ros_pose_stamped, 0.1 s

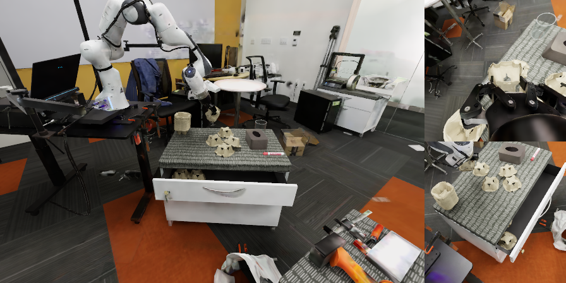R 604 144 179, 26 54 -80, 72 -66 -22, 71. Camera 817 -1062 598, -15 87 -47, 99 17 0
pose: {position: {x: 0.6037, y: 0.1438, z: 0.1785}, orientation: {x: -0.882, y: -0.350, z: -0.231, w: 0.214}}
gripper: {position: 0.0708}

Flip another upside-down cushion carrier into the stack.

pose: {position: {x: 0.5587, y: 0.1381, z: 0.2056}, orientation: {x: -0.830, y: -0.385, z: -0.285, w: 0.286}}
gripper: {position: 0.0702}
